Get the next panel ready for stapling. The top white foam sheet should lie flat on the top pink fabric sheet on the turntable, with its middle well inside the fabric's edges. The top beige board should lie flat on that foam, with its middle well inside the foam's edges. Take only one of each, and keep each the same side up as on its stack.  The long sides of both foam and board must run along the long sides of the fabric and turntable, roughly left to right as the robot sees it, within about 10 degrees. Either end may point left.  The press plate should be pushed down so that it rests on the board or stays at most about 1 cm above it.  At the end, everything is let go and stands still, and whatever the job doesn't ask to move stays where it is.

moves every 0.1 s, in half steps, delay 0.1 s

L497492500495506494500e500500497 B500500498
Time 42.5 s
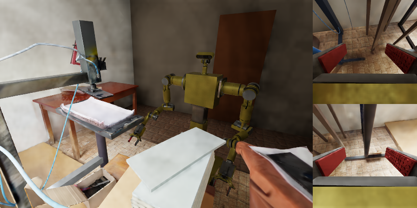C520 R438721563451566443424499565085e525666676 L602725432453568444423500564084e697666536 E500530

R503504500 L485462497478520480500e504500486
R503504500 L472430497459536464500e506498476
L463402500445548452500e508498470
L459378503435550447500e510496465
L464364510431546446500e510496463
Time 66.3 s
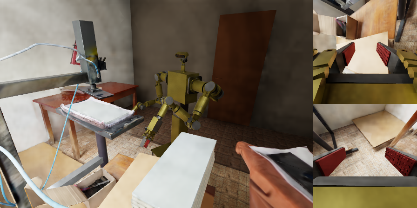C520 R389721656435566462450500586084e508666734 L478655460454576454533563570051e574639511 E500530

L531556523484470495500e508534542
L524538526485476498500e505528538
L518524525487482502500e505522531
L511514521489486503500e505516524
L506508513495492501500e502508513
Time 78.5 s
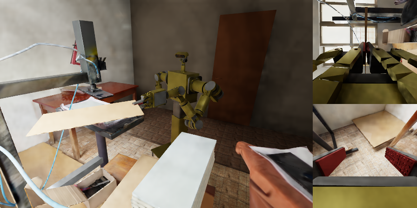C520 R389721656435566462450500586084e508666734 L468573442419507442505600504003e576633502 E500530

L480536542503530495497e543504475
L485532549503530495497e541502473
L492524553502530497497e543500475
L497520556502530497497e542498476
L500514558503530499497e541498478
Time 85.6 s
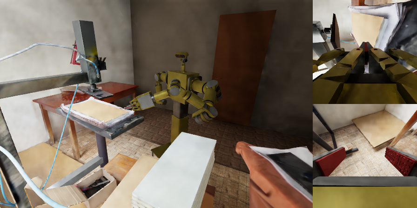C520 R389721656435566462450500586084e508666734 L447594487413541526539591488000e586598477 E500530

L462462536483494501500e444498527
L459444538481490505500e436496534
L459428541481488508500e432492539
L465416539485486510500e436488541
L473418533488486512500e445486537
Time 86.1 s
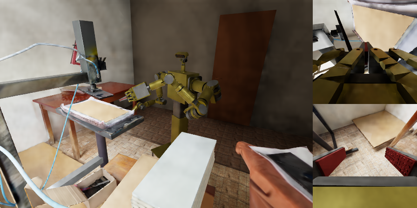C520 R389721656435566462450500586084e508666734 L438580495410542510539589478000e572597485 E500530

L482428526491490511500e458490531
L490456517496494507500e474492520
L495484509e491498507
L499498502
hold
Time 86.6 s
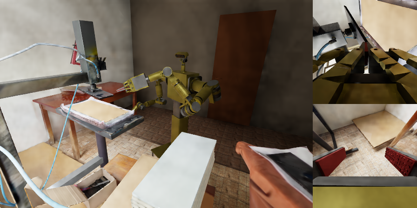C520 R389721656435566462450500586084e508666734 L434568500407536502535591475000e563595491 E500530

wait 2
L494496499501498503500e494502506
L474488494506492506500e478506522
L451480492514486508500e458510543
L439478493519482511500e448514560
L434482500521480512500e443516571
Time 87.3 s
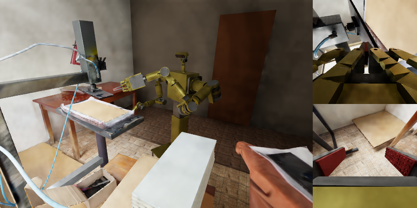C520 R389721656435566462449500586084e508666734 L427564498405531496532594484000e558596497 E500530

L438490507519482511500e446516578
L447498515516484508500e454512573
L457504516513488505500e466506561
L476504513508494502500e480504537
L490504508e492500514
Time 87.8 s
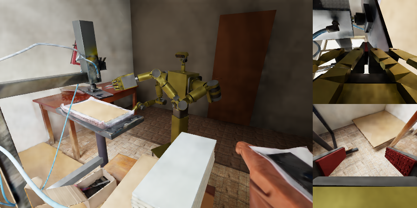C520 R389721656435566462450500586084e508666734 L413563499404525486525597503000e546599514 E500530

hold
hold
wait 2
L499512497500500496500
L499524497501500491500
L498528499502500489500
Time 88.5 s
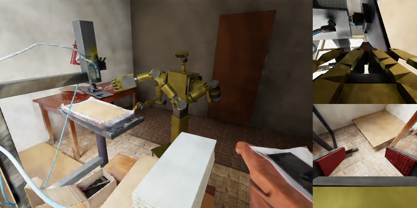C520 R389721656435566462450500586084e508666734 L412565499405527485527596505000e545599515 E500530

L497528498502500489500e503480483
L498520499501500491500e507482481
L501522498500500493500
L501524498501500494500
L500526500
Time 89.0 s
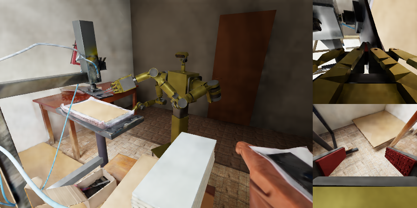C520 R389721656435566462450500586084e508666734 L412570499407534486534594506000e546595513 E500530

L500530500500500496500
L500534500501500491500e505498491
L500532500501500494500e504496489
L501530498501500494500
L501530498500500493500
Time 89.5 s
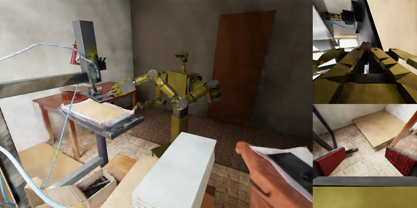C520 R389721656435566462450500586084e508666734 L412577499409539486538592507000e546596512 E500530

L500530500
L500532500500500496500
L500532500501500494500
L500530500501500494500
L500532500
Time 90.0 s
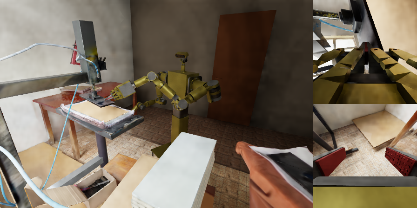C520 R389721656435566462450500586084e508666734 L412584499411543486542590507000e547597512 E500530

L500532500500500496500
L500534500501500494500e503500495
L500530500501500494500
L501530498
L500530500
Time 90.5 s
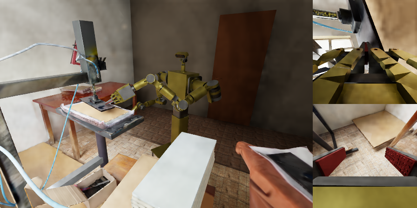C520 R389721656435566462450500586084e508666734 L411592499413547487546588508000e547599511 E500530

L500532500
L503534499
L503534499499500497500
L500532500
L500528500
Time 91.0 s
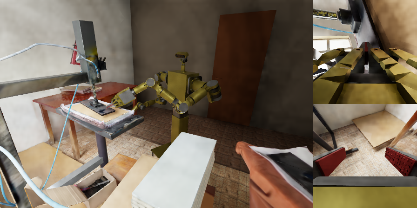C520 R389721656435566462450500586084e508666734 L411599499413548487547588508000e548603511 E500530

L501526498502500497500
L500504500501500498521
L500482500499500502521
L500474500499500502519
L500476500499500502507
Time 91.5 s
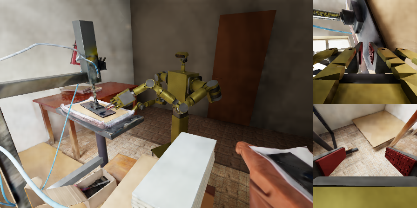C520 R389721657435566463450500586084e508666734 L411600500413548487548588508016e548604511 E500530

L500472500
L500472500501500503500
L500474500
L500490500
hold
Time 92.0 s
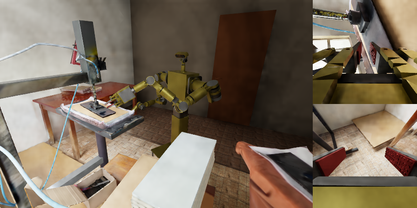C520 R389721657435566463450500586084e508666734 L412595499413547487547588508019e548601511 E500530

hold
hold
L503496507497502501500e502506501
L515488518496502502500e499516509
L530476532495502504500e497526517
L545466538493502503500e496532526
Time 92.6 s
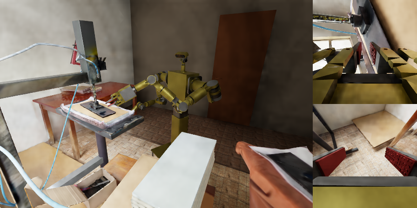C520 R389721657435566463450500586084e508666734 L414592502412546487546589506019e547603513 E500530

L560460536494502506500e495536532
L571458529495498509500e498544534
L584464515499494506500e499542537
L589470504502494508500e501540538
L590480493505492508500e504540537
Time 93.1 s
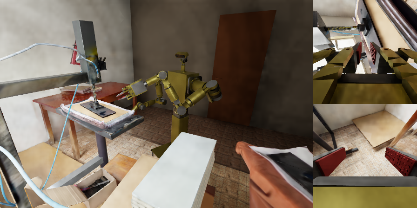C520 R389721657435566463450500586084e508666734 L433582508410541483541591503019e547613521 E500530

L583492489506490506500e502532532
L564494487506492506500e502524524
L537502492503496502500e501514514
L513502498e500504504
hold
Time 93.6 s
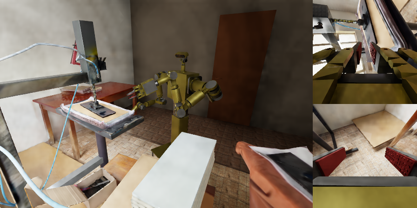C520 R389721657435566462450500586084e508666734 L450580506410538478537592509019e547620527 E500530

hold
hold
hold
hold
hold
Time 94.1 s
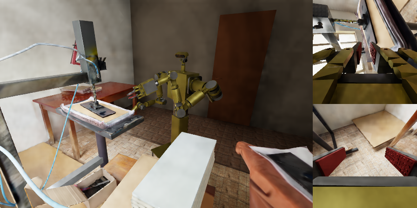C520 R389721657435566462450500586084e508666734 L450580506410538478537592509019e547620528 E500530

hold
hold
hold
hold
hold
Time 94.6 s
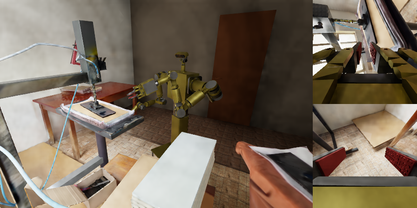C520 R389721657435566462450500586084e508666734 L450580506410538478537592509019e547620528 E500530

hold
hold
hold
hold
hold
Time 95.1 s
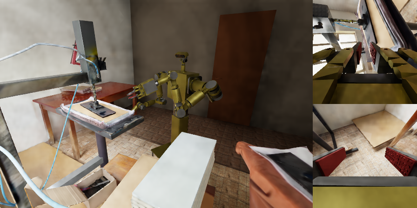C520 R389721657435566462450500586084e508666734 L450580506410538478537592509019e547620528 E500530

done
